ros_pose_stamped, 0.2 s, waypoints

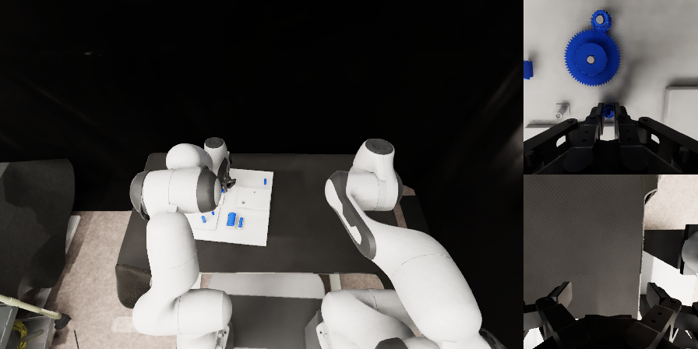R 320 -251 308, -3 1 -100, -100 1 3, 85. L 583 219 32, 0 0 -100, -10 -100 0, 11. Camera -154 41 1202, 57 0 -82, 0 -100 0
right_pose: {position: {x: 0.3202, y: -0.2515, z: 0.3082}, orientation: {x: 0.702, y: -0.712, z: -0.012, w: 0.008}}
right_gripper: {position: 0.0849}
left_pose: {position: {x: 0.5828, y: 0.2189, z: 0.0315}, orientation: {x: -0.999, y: 0.049, z: 0.000, w: 0.001}}
left_gripper: {position: 0.0115}

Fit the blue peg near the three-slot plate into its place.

left_pose: {position: {x: 0.5830, y: 0.2213, z: 0.0450}, orientation: {x: -0.999, y: 0.049, z: -0.010, w: 0.002}}
left_gripper: {position: 0.0000}
